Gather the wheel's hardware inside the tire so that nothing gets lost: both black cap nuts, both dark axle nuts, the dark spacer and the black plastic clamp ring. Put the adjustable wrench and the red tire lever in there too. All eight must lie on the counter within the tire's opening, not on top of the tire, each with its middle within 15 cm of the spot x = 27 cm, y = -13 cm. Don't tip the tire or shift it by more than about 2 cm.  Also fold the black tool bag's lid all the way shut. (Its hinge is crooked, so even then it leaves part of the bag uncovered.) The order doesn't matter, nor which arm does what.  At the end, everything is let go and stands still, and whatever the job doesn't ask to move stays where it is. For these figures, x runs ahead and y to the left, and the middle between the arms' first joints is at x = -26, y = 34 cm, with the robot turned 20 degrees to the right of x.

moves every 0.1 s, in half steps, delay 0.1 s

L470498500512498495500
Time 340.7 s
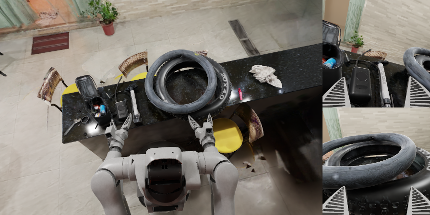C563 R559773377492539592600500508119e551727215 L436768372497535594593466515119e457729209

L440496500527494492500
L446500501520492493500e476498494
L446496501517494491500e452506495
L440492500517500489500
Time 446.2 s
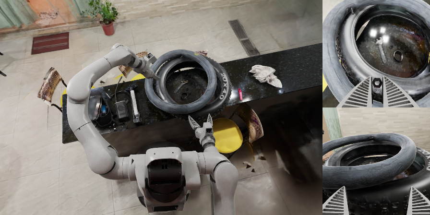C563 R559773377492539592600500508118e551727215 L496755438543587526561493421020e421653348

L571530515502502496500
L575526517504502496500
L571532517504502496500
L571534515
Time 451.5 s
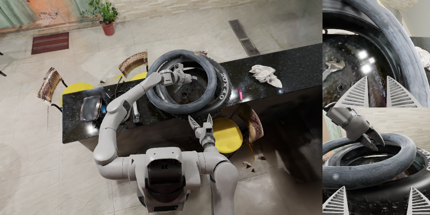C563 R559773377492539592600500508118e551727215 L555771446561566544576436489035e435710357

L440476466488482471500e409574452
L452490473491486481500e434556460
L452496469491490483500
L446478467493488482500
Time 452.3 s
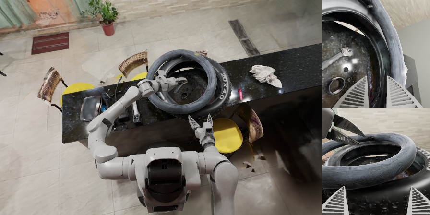C563 R559773377492539592600500508118e551727215 L534760434570551551555417508035e407727338

L436484462495488488500
L436482464495488488500
L436484464495488488500
L436484464497488492500
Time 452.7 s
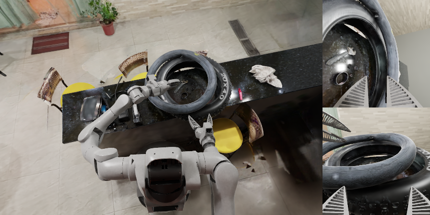C563 R559773377492539592600500508118e551727215 L522755427570545555545412514035e396729326

L436486462496488494500e448484437
L438486460496488494500e448476437
L434488460496488496500
L437490456496490498500
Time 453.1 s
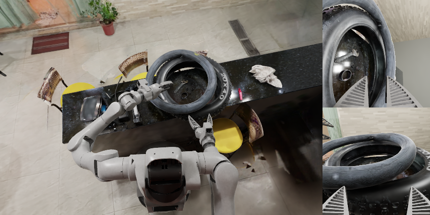C563 R559773377492539592600500508118e551727215 L510750420567543560540410519035e386726314

L439494454496490498500
L441504450498492504500
L443514446497494508500
L445514446495494510500
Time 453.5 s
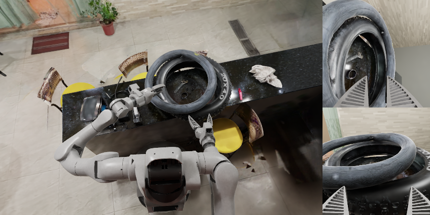C563 R559773377492539592600500508118e551727215 L498747411564543564539410522035e379718301

L443528450497494516500e482466435
L441540452499496522500e488484435
L447552449495500522500
L449556455496502524500
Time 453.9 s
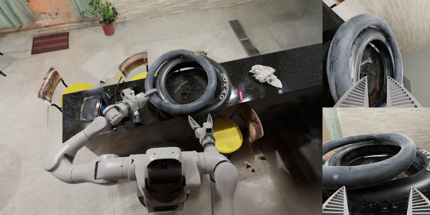C563 R559773377492539592600500508118e551727215 L487749405556549567547415522035e375711290

L444560460498504526500e499508448
L446560465500504526500e501526448
L446556467500504524500
L444554464502506526500
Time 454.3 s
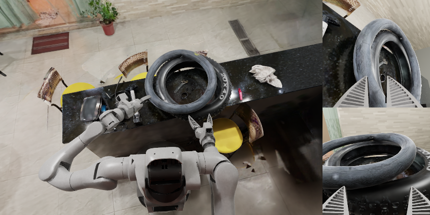C563 R559773377492539592600500508118e551727215 L475758398547557567564426519035e375711279

L446552465500508524500
L448552463501508522500
L444550462500506524500
L445552458500506524500
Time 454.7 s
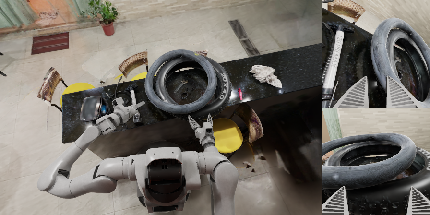C563 R559773377492539592600500508118e551727215 L466765393541562567576436513035e375712270

L447546459500508524500
L447544457501508522500e505488448
L447542459501508522500e505484450
L447548453496510524500
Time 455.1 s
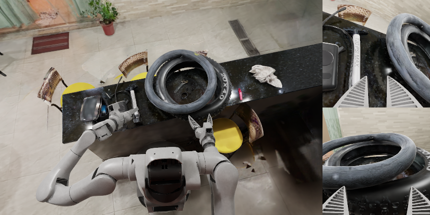C563 R559773377492539592600500508118e551727215 L453774385532568566587452507035e377712259

L445540454496510524500
L443536458498508524500
L441534458498508524500
L441532458496510524500
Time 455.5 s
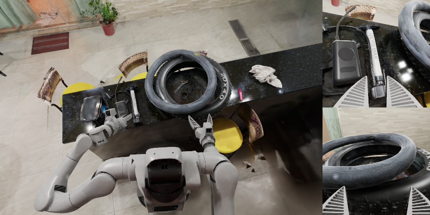C563 R559773377492539592600500508118e551727215 L443780378525572564594466502035e378710252

L442532460496510524500
L440532460494510524500
L442530460495510522500
L446528465495508520500
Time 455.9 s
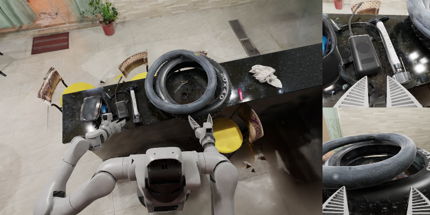C563 R559773377492539592600500508118e551727215 L431786371517577561598482496035e380709246

L462520474495504514500
L469516478495504512500
L469514482495504512500
L473512482495504510500
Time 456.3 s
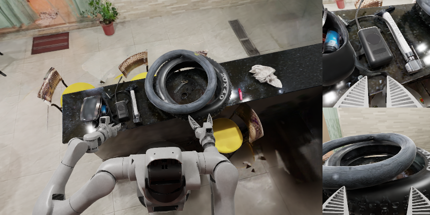C563 R559773377492539592600500508118e551727215 L423790366511581558599492492035e381708242

L477510487497502508500
L479510489497502508500
L483506491498502506500e498486500
L486504493
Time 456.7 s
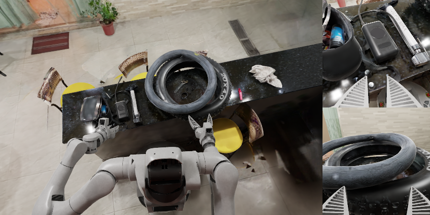C563 R559773377492539592600500508118e551727215 L420791364508582557599497490035e381707242

L486506493498500504500
L484504495500500506500
L484504495
L488504495498500504500e498486502
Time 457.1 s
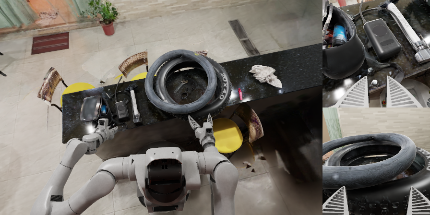C563 R559773377492539592600500508118e551727215 L418792363507582556599500489035e381705242

L492502496e496486504
L494500500
L494500502
L494500502
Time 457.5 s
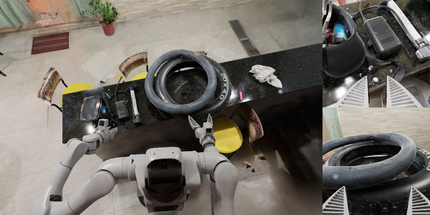C563 R559773377492539592600500508118e551727215 L418793362506583555599500489035e381704242

L494498502
L496498502
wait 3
L500520504
L499534508
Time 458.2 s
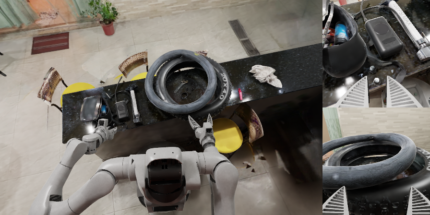C563 R559773377492539592600500508118e551727215 L417793362505583555599501489035e381704242

L503536510
L501528510
L501522508
L502512504
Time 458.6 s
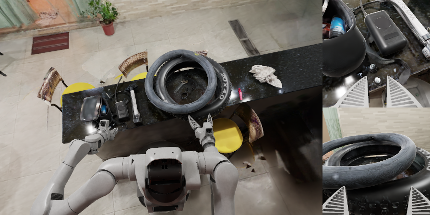C563 R559773377492539592600500508118e551727215 L417800364505583555599501490035e380706244

L502510504
L502512504
L504512504
L504510504
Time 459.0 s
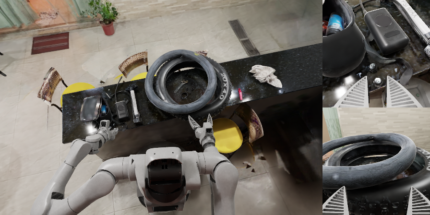C563 R559773377492539592600500508118e551727215 L417802364505583555599501490035e380706245

L502508504
L500506504502502500495
L502506502502502500495
L502508498500500500493
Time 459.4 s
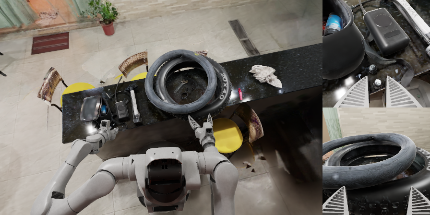C563 R559773377492539592600500508118e551727215 L417803366506583556599501489030e380707246

L502506498
L500504500500500500493
L502504502500500500493
L502504500500500500493
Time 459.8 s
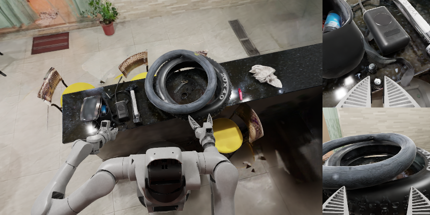C563 R559773377492539592600500508118e551727215 L417804365505583556599501489022e380707246

L500502500500500500493
L500502500500500500493
L500502500500500500493
L502500500500500500507
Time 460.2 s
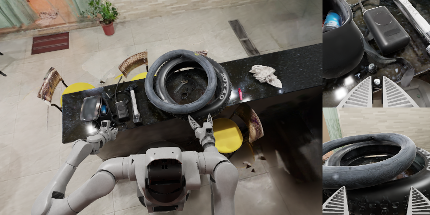C563 R559773377492539592600500508118e551727215 L417805366505583556599501489019e380707246

hold
L521482511506502498500
L543464523510502497500
L541462525512502497500
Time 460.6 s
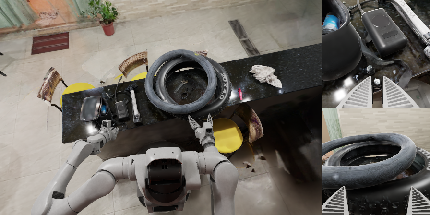C563 R559773377492539592600500508118e551727215 L421802367506581558599500489019e380708246

L544462527512502495500
L550458531514502495500
Re512500499 L556454534516502495500
Re514500497 L558454536516502495500
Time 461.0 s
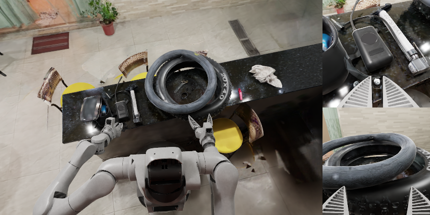C563 R559773377492539592600500508118e551727215 L430794373510575565599498487019e380710248

L556456538514502495500
L556454540514504495500
L558454540514504495500
L558454540516504495500
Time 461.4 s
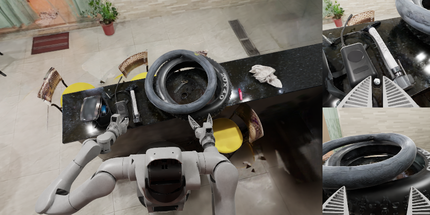C563 R559773377492539592600500508118e552727215 L441787380513568572599496486019e379712252

L557454542516504493500
L553452541514506495500
L551448541514506495500
L554448539514506495500
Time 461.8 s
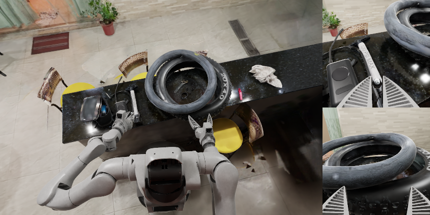C563 R559773377492539592600500508118e552727215 L452779387518561577598493482019e377714260

L554448537514506495500
L554444537514506495500
L552444537514508495500
R524502504502498502500 L552442539512510497500
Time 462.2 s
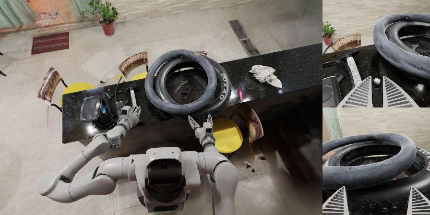C563 R559773377492539592600500508118e553728215 L462771393524553581597491477019e376715270

R546504505504496502500 L552444537510510497500e499512552
R556502508506496502500e521524511 L548440539512510497500e503520548
R559498512506496504500e531534518 L550440537512512497500
R563496516504494504500 L554444533510514497500
